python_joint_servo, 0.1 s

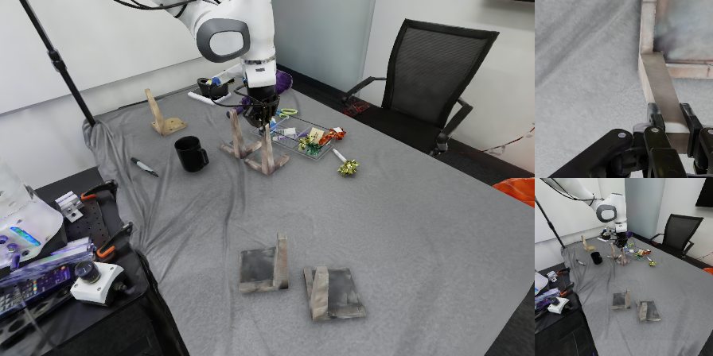R joints -2 29 -12 -105 9 135 55, 638 -137 174, 3 2 -100, 97 25 3, 19. Camera 263 -713 611, 40 62 -68, 81 -59 -6
arm.servo_j([-0.027, 0.503, -0.208, -1.834, 0.164, 2.355, 0.962])
arm.gripper.move(0.019)

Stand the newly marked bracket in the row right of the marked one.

arm.servo_j([-0.031, 0.520, -0.208, -1.811, 0.169, 2.362, 0.976])
arm.gripper.move(0.000)
